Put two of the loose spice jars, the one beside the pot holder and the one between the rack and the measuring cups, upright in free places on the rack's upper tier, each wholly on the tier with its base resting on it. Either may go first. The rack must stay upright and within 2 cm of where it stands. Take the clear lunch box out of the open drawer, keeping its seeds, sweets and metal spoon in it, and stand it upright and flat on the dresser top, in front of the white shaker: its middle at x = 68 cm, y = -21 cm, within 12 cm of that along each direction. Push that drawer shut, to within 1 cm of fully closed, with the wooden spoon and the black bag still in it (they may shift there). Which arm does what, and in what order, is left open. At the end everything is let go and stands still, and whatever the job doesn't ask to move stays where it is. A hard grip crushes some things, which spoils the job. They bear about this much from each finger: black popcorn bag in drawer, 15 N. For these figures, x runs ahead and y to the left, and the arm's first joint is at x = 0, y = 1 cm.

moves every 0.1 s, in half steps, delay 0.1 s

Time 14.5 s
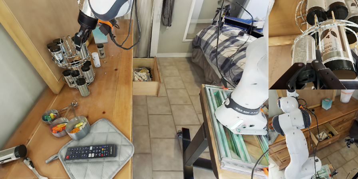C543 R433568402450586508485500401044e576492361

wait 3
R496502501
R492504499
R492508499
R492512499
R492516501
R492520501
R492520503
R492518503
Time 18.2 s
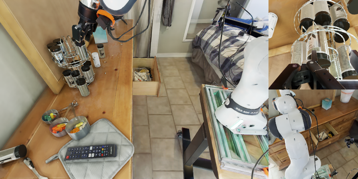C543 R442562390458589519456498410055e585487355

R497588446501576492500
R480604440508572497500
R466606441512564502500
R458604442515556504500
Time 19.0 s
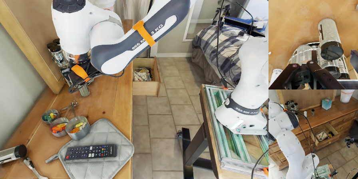C543 R438592368473589536418498442055e570497343

R480500511512520502500
R487488518512514500500
R493480519510510500500
R497480519510510500500
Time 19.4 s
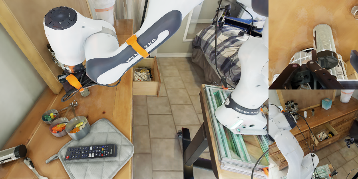C543 R436595366474588539415498447055e566501340

R499482516510508500500
R501482516510508500500
R498486512508506499500
R497492507504504499500
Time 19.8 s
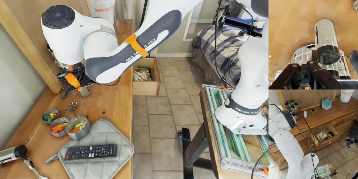C543 R436593368475587543414500450055e566501340

R497498505
hold
hold
hold
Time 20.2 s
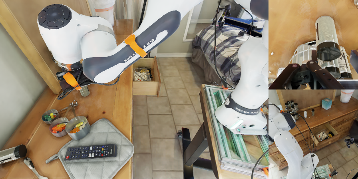C543 R435593369476587544413501451055e566501339

hold
hold
hold
R497518509500494500533
R493538519500488500533
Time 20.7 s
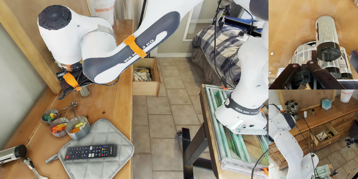C543 R435593369476587544413501451057e565502340

R487564530500480500531
R480582542498472500521
R484578539498472500512
R487566532498476500500
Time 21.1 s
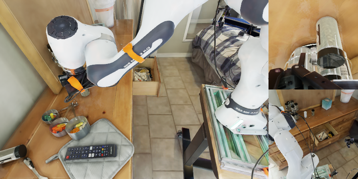C543 R433601373473586543417502445087e563504340

R494540513496482501500
R498518498496488501500
R500504490496490501500
R502500489496492501500
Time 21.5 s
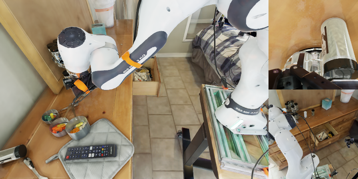C543 R432607377471586542420502440088e560507342

R503500491496492501500
R503500493496492501500
R503500495496494501500
R508500499
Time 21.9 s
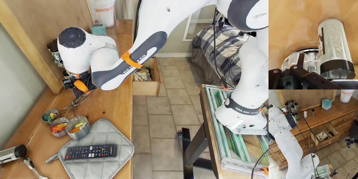C543 R431607376470586541421502438088e560507342

R508498499
R508496499
R506496497
R504498497
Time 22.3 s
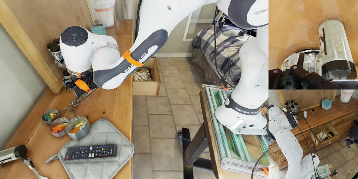C543 R432607376469587540422501437088e561506343

hold
hold
hold
hold
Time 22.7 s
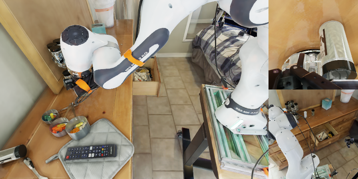C543 R432607376469587539422501437088e561505343

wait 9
R498500500500500502460
R498500500500500502460
R498500502500500500460
R498502502500502500460
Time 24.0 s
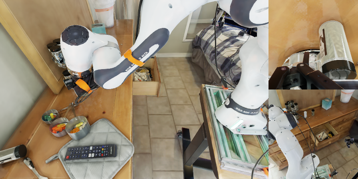C543 R432607376469587539422501437071e561505343

R498502502500502500460
R498502502500502500460
R498500502500502500460
R498502502500502500460
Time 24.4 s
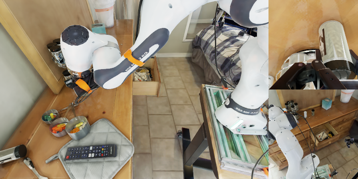C543 R432607376469587539422501437044e561505343

R500480500500502500460
R502456498500502500460
R503408491
R510364484
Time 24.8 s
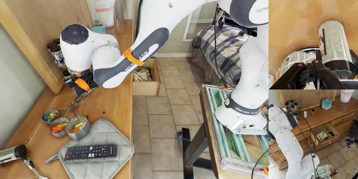C543 R431604376468586540422500438044e563504343

R517326477500504498490
R524306474499504496490
R528310473497510496490
R530324473497512494490
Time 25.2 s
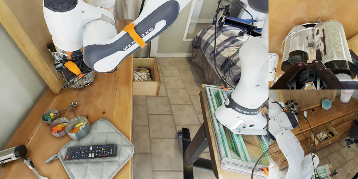C543 R431582374469585542420500440044e567499343

R520356485497514494490
R508382497495514495490
R488424526495512495490
R472456551495512497490
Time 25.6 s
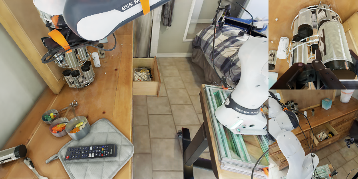C543 R434557374473585544415499448044e571496344

R458486567497506496490
R449506575
R453514560497498494490
R459514545497496494490
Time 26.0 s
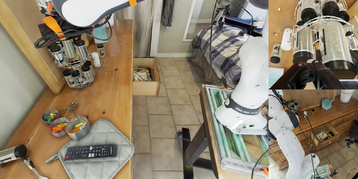C543 R430556384474585545413499451044e567499345

R471506519497496494490
R482500501495496497490
R490496489495496497490
R496494488495496497490
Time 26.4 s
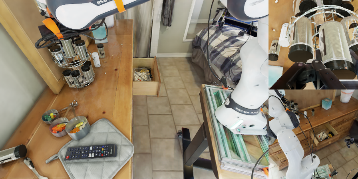C543 R426558389475585546412500452043e562504347

R500494490495496495490
R500496490495496495490
R499496492495496497490
R497500496
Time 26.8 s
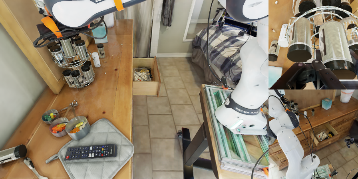C543 R426557388475586545413501451043e562504347

hold
hold
hold
hold
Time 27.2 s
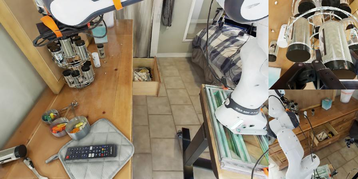C543 R425557388475586544413501450043e562505347

hold
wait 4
R503512506
R504526510
R504534512
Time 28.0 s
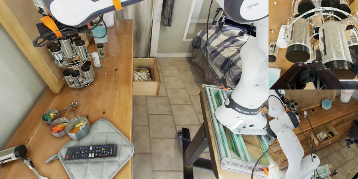C543 R425558388476587544413501450043e561505348

R504538512
R499530508
R499518504
R498510502
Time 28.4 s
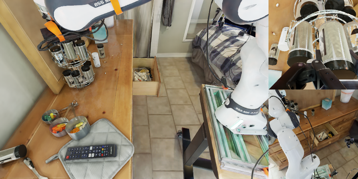C543 R426562390477587544413502450043e561505348

R498506500
R498506500
R500506500
R502504500
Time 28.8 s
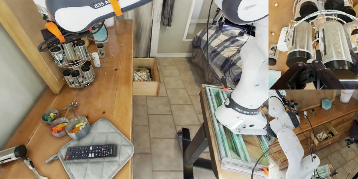C543 R425562390476587543414501450043e561505348

R504502501
R506498501
R506494501
R506494501
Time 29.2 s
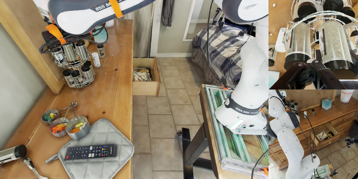C543 R425563390475587543414500449043e561505348

R504494499
hold
hold
hold
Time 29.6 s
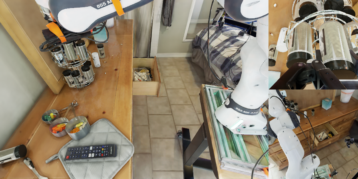C543 R426562390475587543414500450043e562504348

hold
hold
hold
hold
